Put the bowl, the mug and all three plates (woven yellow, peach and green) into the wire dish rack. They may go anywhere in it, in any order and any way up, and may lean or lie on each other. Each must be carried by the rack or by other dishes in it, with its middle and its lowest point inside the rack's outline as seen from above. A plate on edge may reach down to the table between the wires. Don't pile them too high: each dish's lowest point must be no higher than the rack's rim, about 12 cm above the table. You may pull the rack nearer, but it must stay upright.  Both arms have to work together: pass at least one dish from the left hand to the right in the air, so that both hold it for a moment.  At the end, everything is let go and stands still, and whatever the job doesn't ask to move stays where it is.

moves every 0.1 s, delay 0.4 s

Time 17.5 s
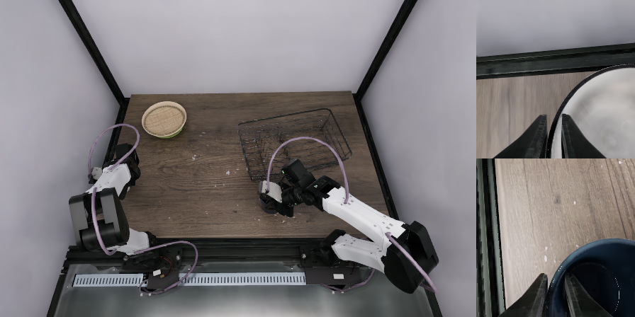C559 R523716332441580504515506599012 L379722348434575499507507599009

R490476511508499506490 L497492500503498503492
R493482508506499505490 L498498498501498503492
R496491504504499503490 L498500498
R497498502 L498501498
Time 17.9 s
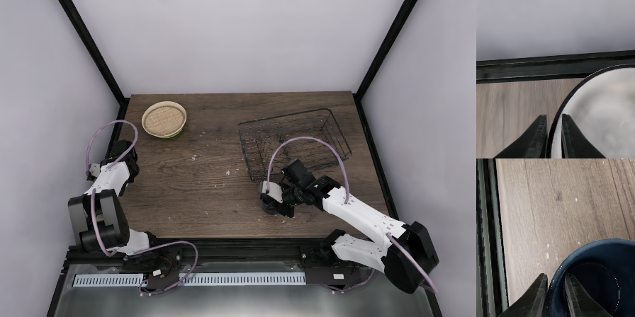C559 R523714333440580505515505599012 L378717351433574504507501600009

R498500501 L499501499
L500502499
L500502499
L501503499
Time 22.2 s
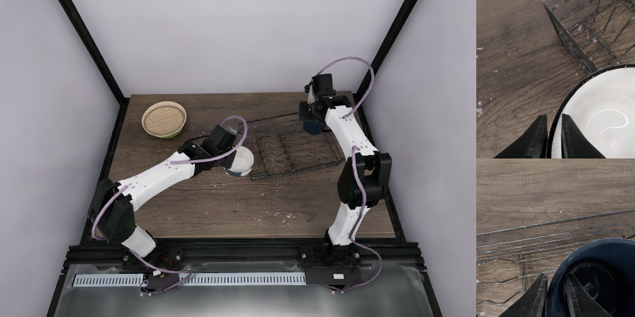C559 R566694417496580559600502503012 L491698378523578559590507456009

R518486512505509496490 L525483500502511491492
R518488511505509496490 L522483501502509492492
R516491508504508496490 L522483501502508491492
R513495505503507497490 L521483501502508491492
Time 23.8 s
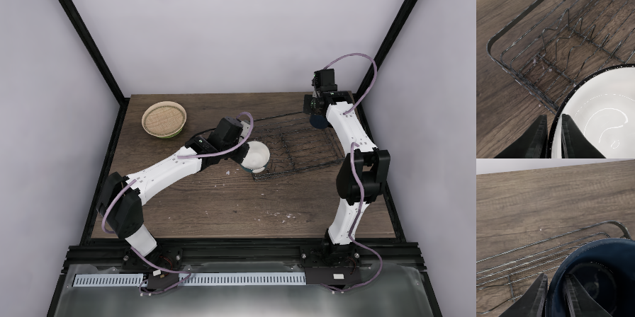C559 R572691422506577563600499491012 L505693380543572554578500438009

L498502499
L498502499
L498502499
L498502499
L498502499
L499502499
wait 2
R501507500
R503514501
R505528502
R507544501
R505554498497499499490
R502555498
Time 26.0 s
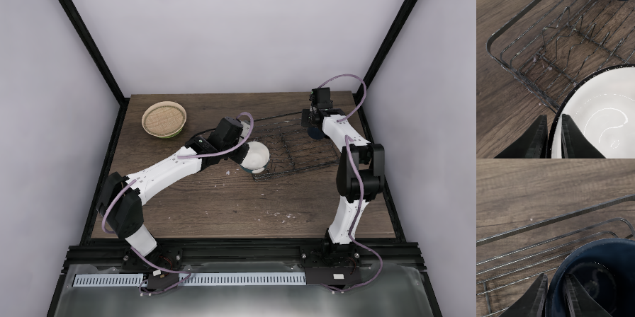C559 R574712423506577564600500491012 L505694380543573554578500438009

R499515494498499500514
R499515493497499500514
R499516492497499499513
R500519488494500500500
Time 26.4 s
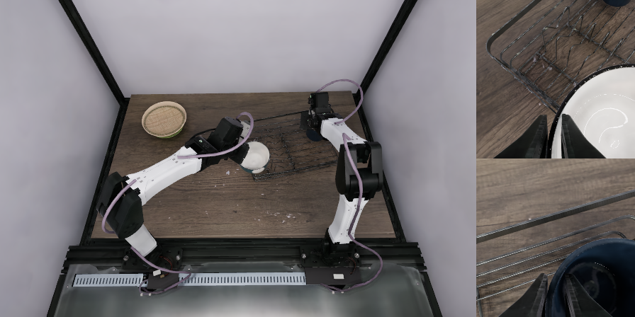C559 R574715424506576565600500491012 L505694380543573554578500438009

R500520486493500500500
R500513490494500500500
R499502490495500500500
R499492489496500500500
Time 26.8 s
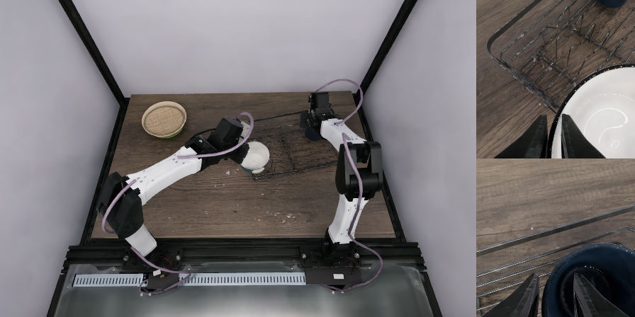C559 R574716424506574567600500492025 L505694380543573554578500438009

R498476484496500500500
R498460481
R495439474496496501500
R492423470495493502500
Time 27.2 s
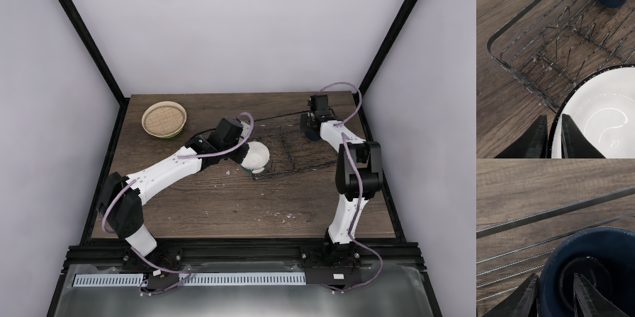C559 R574717423506576565600500492025 L505694380543573554578500438009

R483419460494488502500
R475426447491485503500
R465449431487482502500
R458467422484481502500
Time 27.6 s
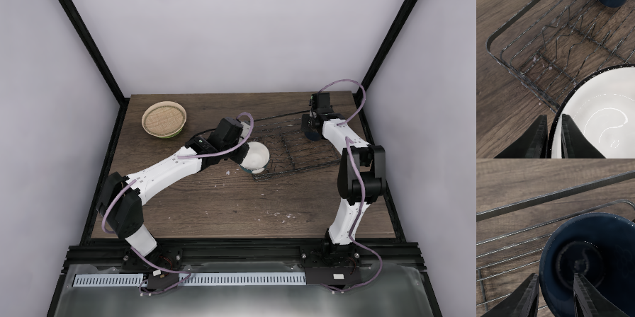C559 R574708417505579561600499493025 L505694379543573554578500438009

R452477419483481502506
R452480419483481501506
R455482425484483500506
R457483430485485500500
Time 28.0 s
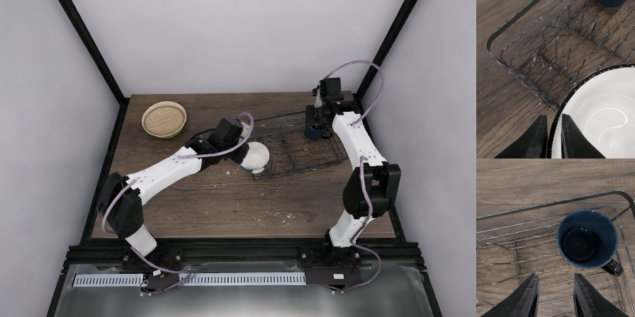C559 R567689403496582557600500507025 L505694379543573554578500438009

R456484443487487500500
R456485453489489500500
R457488468491493500500
R459492479492496500500
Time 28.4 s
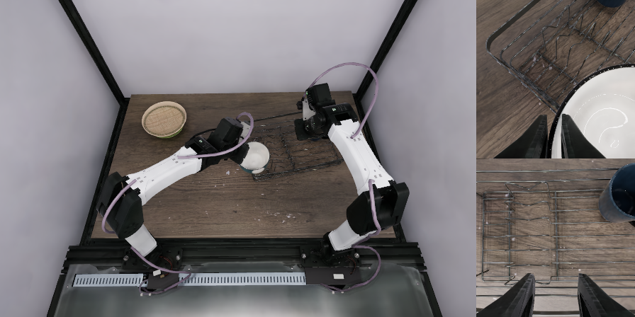C559 R552684383487590542597502526032 L505694379543573554578500438009

R465498489493500500500
R470503494494503500500
R478502496496504499500
R483498497498505500500
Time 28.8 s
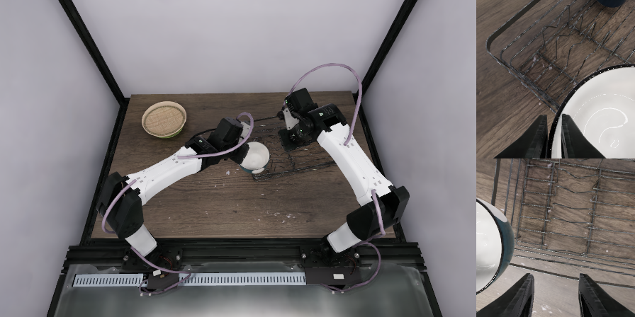C559 R537680372481592534592504540032 L505694379543573554578500438009

R491495499499504500500
R496495499499504500500
R500495500499504499500
R500496499499503499500
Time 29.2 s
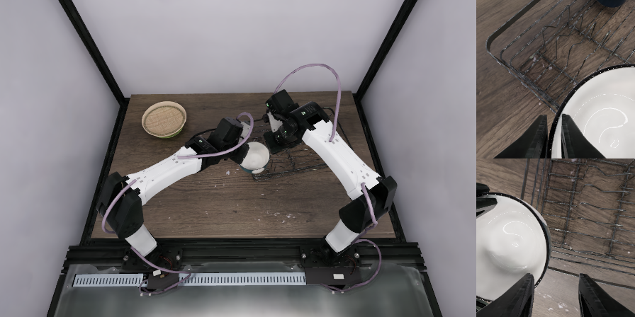C559 R528682371481594529591506541032 L505694379543573554578500438009

R500497499499503499500
R500497499499503499500
R500497499
hold
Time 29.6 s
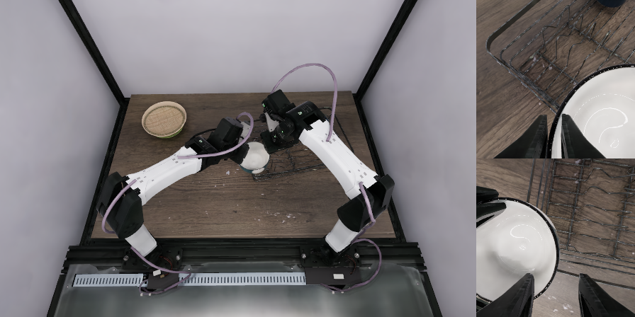C559 R527682371481594530592506540032 L505694379543573554578500438009

hold
hold
hold
hold
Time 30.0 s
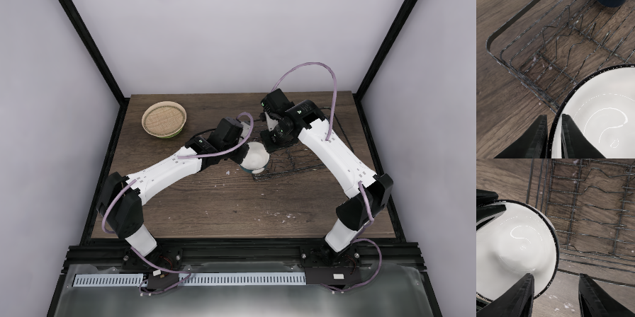C559 R527681370482594530593506537032 L505694379543573554578500438009

hold
R498507502
R497514503501499499500
R495526506502499499500
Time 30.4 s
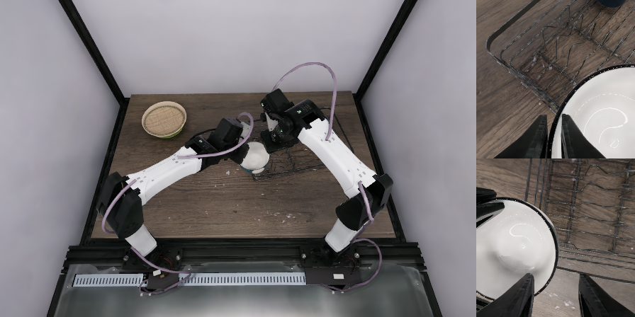C559 R528681370483594529593505537032 L505694379543573554578500438009

R494536508
R494536510
R494529513504500501500
R494522513504500501500
R495520511503500501500
R496514508
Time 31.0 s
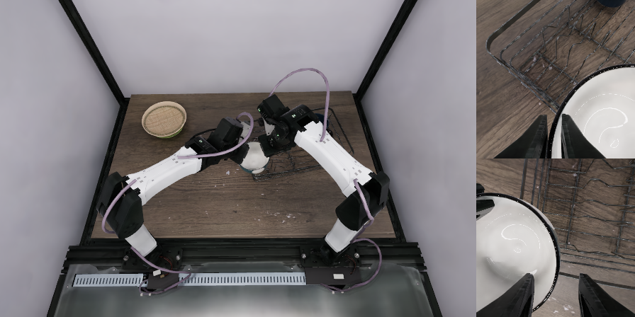C559 R527690371485595527593504537032 L505694379543573554578500438009

R498512505
R499509503
R500509501
R501509500500500500467
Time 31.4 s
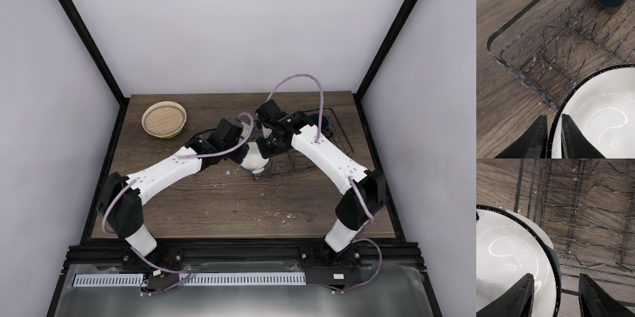C559 R525694374484594531593504537032 L505694379543573554578500438009

R501509500500500499467
R501508500500500499483
R500504499500500500492 L500497501
R501503499500500500492 L501497502
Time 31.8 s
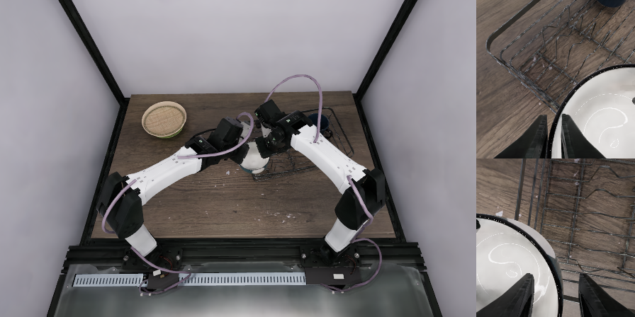C559 R525695374484594531593504537013 L504694379542573553578500438009

R502502499500500499492 L502496502
R502500499 L503495502
R502499499 L503494502
R502499499 L503494502
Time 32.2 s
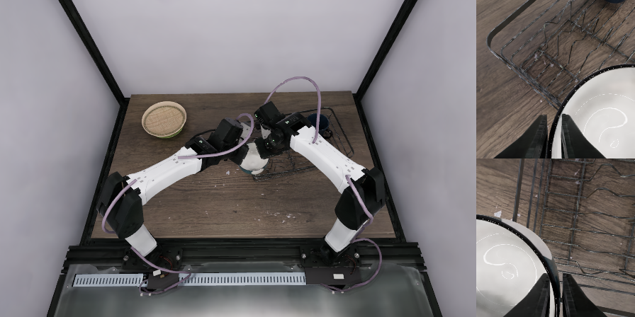C559 R524696374483594531593504537008 L504695379541574553578501438009

R502499499 L503494502
R502499499 L503494501
R502499499 L503494502
R502499499 L503494502
R502499499 L502494502
R502499499 L503494502
R502499500 L503494501
L502494501
L502495502
L501495502
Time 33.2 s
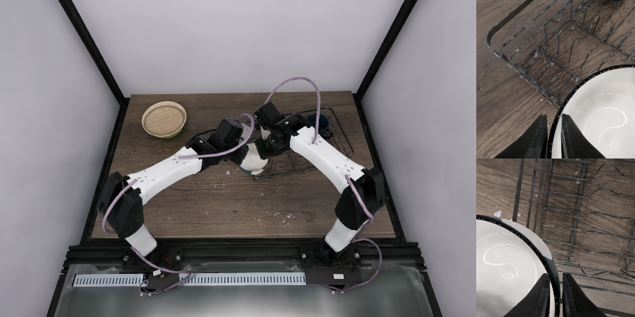C559 R524696374484594531593504537008 L504695379541574553578501438009

L501495501502500499518
L502495501502500499518
L501495501502499499517
R495499501500499504492 L493509495497499504500
R491497503501499506492 L488522490493499507500
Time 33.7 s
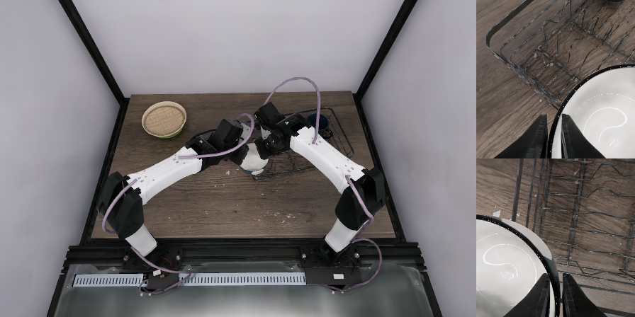C559 R525696374484594531593503537008 L504695379542574553578501438009

R490497504501499506492 L487525490493499508500
R491497503501499505492 L484518486493499508500
R492497503501499505492 L482510482494499507500
R494498503501499503492 L477494475495500506500
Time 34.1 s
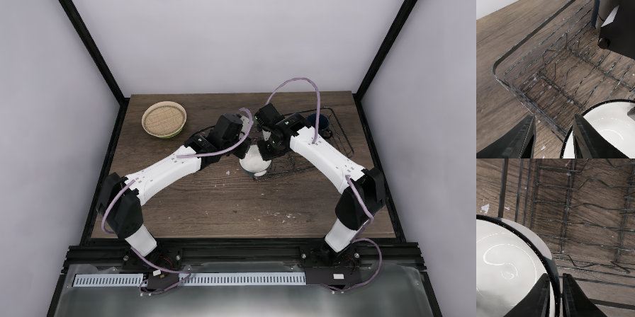C559 R527697373489595530593499536008 L507688382547567558578499438026

R496498502 L473479470497500504500
R506498504501501501492 L459479475501500508500
R515498506500502500492 L447486482505501514500
R531496511500505500492 L438510500508502522507
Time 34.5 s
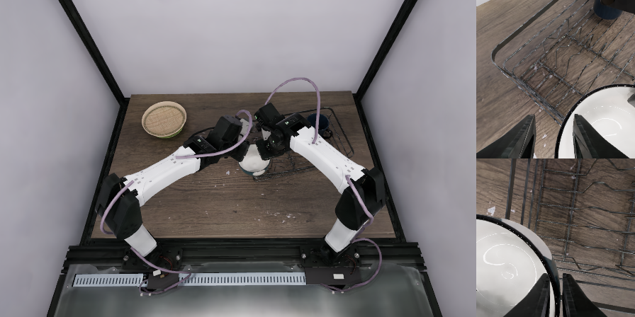C559 R525697374485594531593502537008 L504689379545570556578500438026

R545494515500507499492 L433530516510503528507
R561494518500509499492 L433542528510503532509
R571493518500509499492 L437543532511505533505
R574493517499508500492 L442533534513507531509
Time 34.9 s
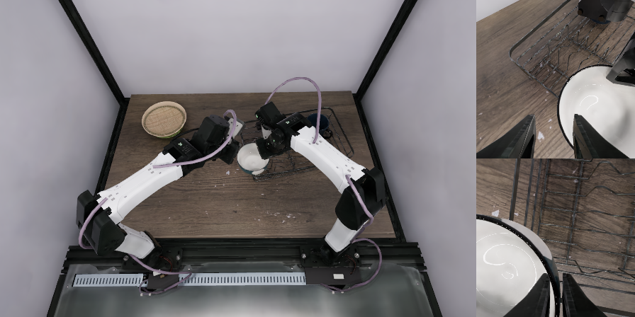C559 R527697376484594531593504535008 L494677372544567560577506437028

R573493515500507500492 L443527535514508530506
R564493512500506500492 L443523535513508531509
R556495510500504500492 L444522535512508531505
R546495510500503501492 L444523535510508532505
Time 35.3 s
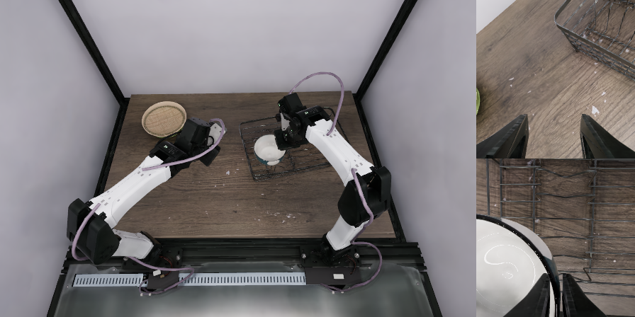C559 R548697385489594532598504521008 L474690379524573564572531438039

R541496511500502501492 L444527536507508533500
R534496512500502501492 L444532535503507533500
R529495511500501501492 L446534533501507532500
R522494509501501501492 L451533529499506530500
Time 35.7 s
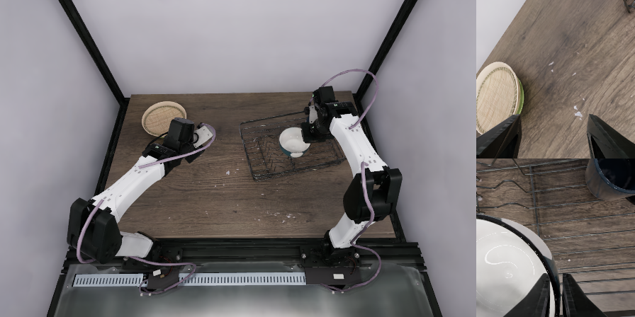C559 R568697389493594533599504511008 L457695389509569572558555440047

R518493507 L455530526498506528500
R510493504 L462526522498505524500
R505492503 L465524519497504521500
R501492502 L471520515497503517500
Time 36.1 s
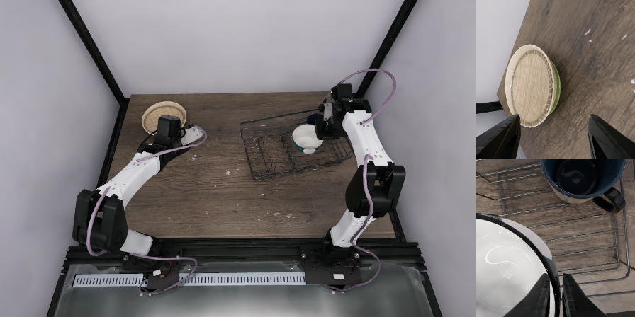C559 R579698393494594533600505506008 L441701398494567574539570440048

R500491501 L476519512497502515500
R500491501 L483516508497502511500
R501491501 L488513505498501508500
R501493501 L491512503498500505500
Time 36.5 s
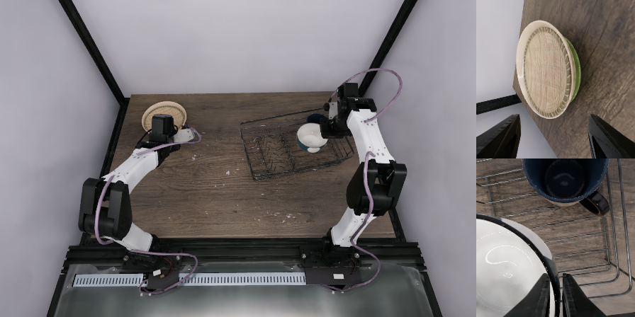C559 R581699393494594533600505506008 L431706404484565574524575439048

R501497499 L492513502497499504500
R500501497 L492514501497499504500
R500502497 L492515500496499504500
R500501498 L493513500496499503500
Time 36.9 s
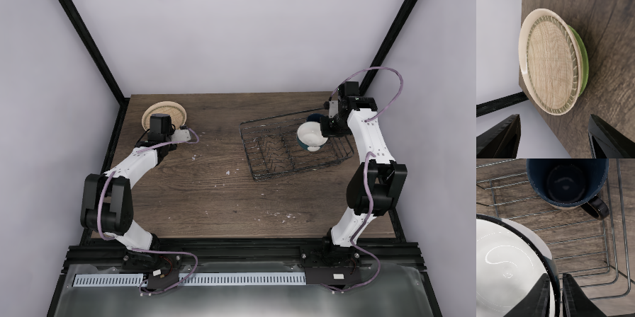C559 R581696394493593535600505507008 L429706405482564575518577439048

L495510499497499502500
L498505499
L499502499
L500501499
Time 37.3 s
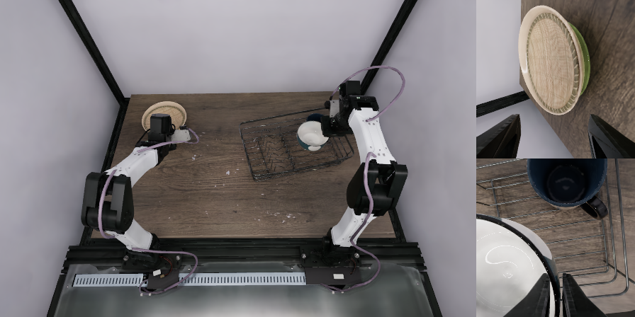C559 R581697394493594533600505507008 L428709406480565574516576438048

hold
hold
hold
hold
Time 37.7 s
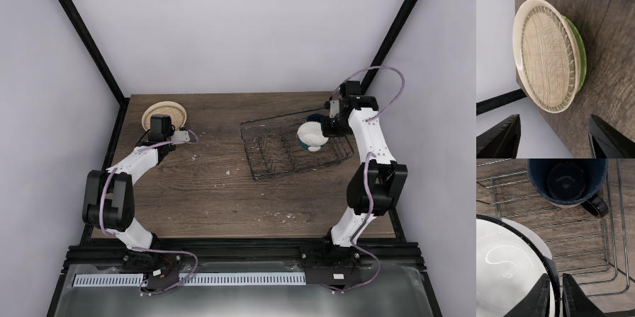C559 R581697394493594533600505507008 L427710406478565573516576437048

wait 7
R500507500 L499508503
R500515500 L497514508
R501529500 L493527517
R501542498 L491534525
R500549497 L491533531
R500546499 L493528534504502499500
R500540503 L497515536507503499500
R500537504 L499504540509503498500
R500534503 L501494539510503498500
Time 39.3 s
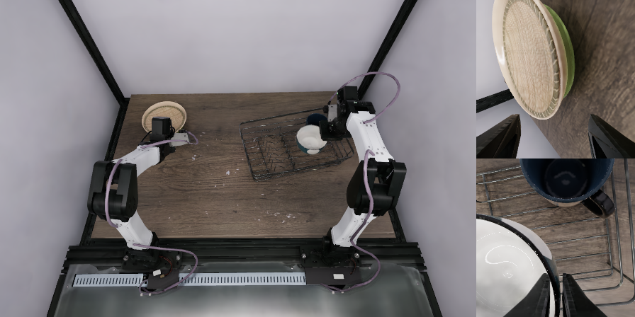C559 R582708393492595531600506507008 L422725410475570567517572432048

R500533502 L502491535510503498500
R500529500 L503492524508503499500
R500525499 L505492515507503499500
R499519498 L506493510506502499486
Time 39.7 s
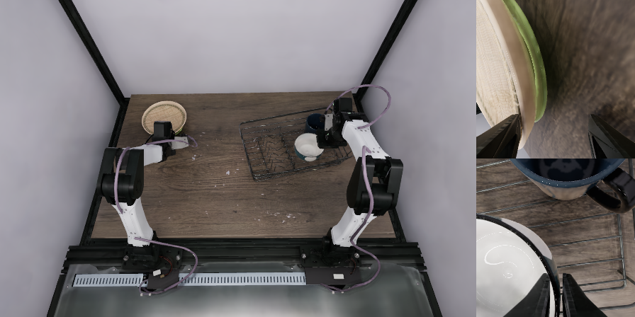C559 R582716393493594533600505507008 L420733415476570567516571432048

R499514496 L506496507505502498486
R499511495499501500518 L506498505504502498460
R499511494498501500518 L505500503502502499465
R499511493498501500516 L505502501501502499478
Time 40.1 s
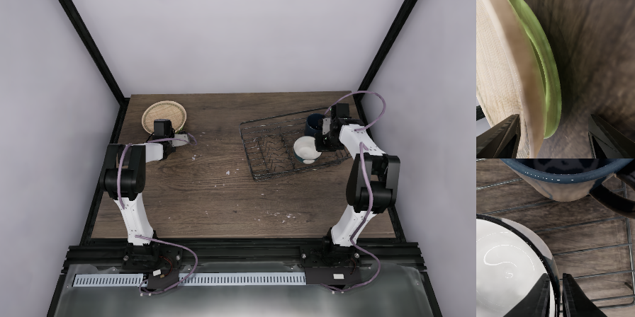C559 R582722394493594534600505507008 L420733419476567570516574435044

R500512490496501499500 L505504499499502499486
R500512489496501499500 L505504499499501499486
R500509490496501499500 L505504499499501499486
R501498492 L505504499
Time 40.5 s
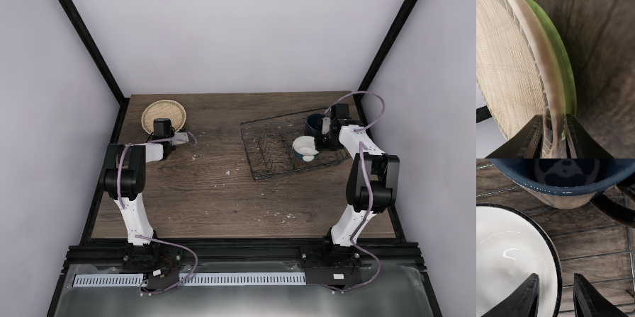C559 R582721396492593537600506508025 L420732420477564573516576437015

R501487495 L504504499
R502470493 L504497499
R502453492 L503491499500501499490
R502434494506491503500 L503480500
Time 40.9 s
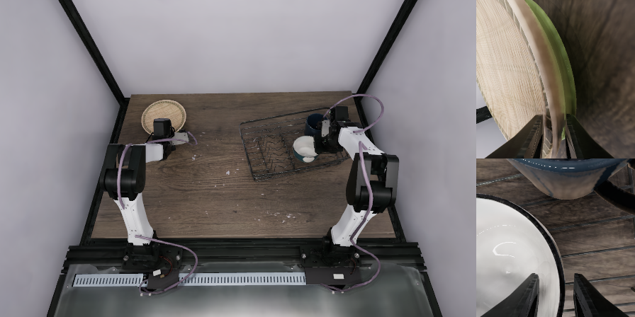C559 R581724394492594534600506507025 L420732420477564573515576437015

R502424493511482507500 L503469500501501499490
R500424488517471510500 L503461500502501499490
R495428485520463512500 L503454501503501499490
R486433484524459511500 L502451505506500500490
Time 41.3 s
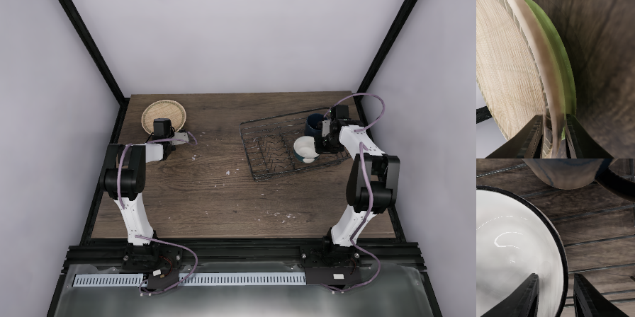C559 R581718392491594532600507507025 L420732420477564573515576437015

R480432485528457510500 L502448509508500500490
R477436487529461507500 L501449512510500500490
R477439488530465506500 L501450515511500500490
R479448490526472504500 L501451516512500500490
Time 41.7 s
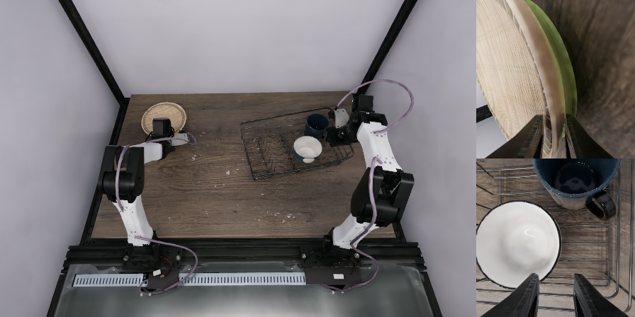C559 R584697390471585544592513536025 L420730416478569569515572432015

R482455491522477504500 L501452517512500500490
R487466494516484502500 L501452517513500500490
R490474496511489502500 L501452517513500500490
R492479497508493501500 L501454517513500500490
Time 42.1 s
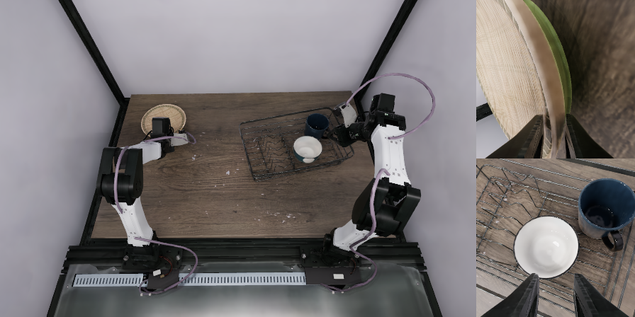C559 R580685387453572551578507562025 L420730416478570567515571431014

R494480497507495501500 L501461516511499500490
R495481497506496501500 L500473512509499500488
R495481497506497501500 L500485508506499500488
R496483498505498501500 L499495504503499501488
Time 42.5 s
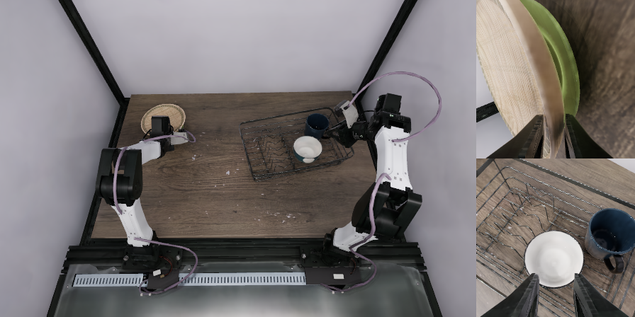C559 R578682387448568552572503569025 L421723417479568571515574434013

R498488498503499501500 L498498503
R499495499 L498499503
L498499502
R501504500 L498500502
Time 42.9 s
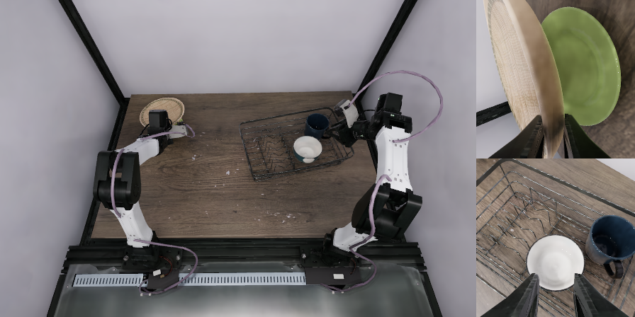C559 R577678386446565554571500571025 L421718419479565573515576437012

R501504501
R501504501 L499503499
R501504501 L500504499
R501504501 L500504498
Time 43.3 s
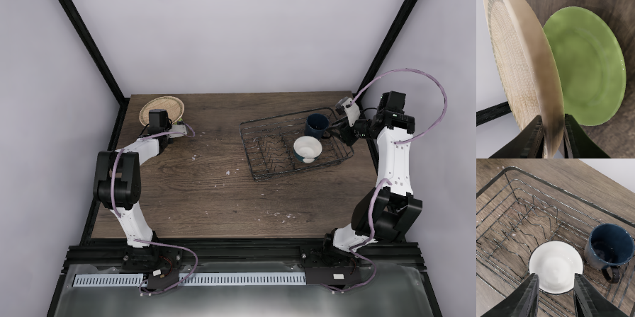C559 R577676386445564554570500571025 L421717420478563575515578439012

R501504501 L500504498
R501504501 L500504499
R501504501 L500504498
R501503501 L500504499
R501503501 L500504499
R501503501 L500504499
R500502501 L500504499
L500504499
L500504499
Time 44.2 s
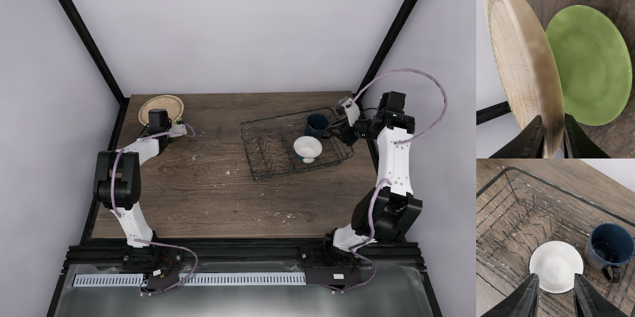C559 R577677386445564554570500571025 L421717420478562575515578440012

L500504499
L507500496501500500490
L514495494503500501490
L526487488507500501490
L534478484510500502490
L544462480511504500490
L550446480511509499490
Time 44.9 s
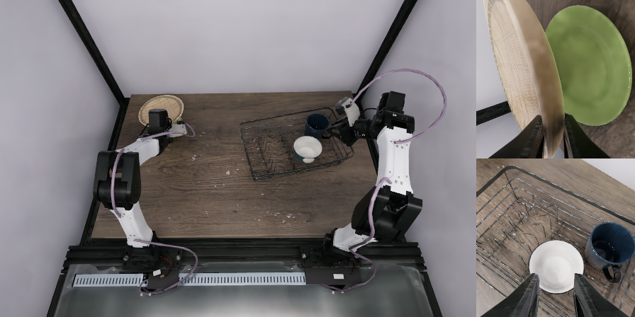C559 R577677386445564554570500571025 L422717420477562575514578440012

L556436479510513497490
L559439474506515498490
L563453468502517499490
L567464467499518500490
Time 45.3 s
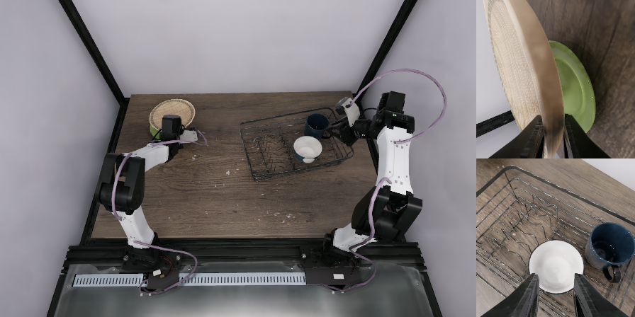C559 R577677386445564554570500571025 L439711414484557580506582443012

L570472467499519500490
L572475468499519500490
L573480468501519499490
L573484468501519499490
